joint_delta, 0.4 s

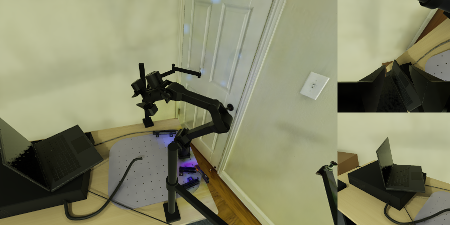R joints -38 45 51 -34 -1 89, 228 -171 277, 70 -52 -48, -39 28 -88, 43. Camera 181 561 771, -13 -77 -63, -99 17 0

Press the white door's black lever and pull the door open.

R387329412323497502499
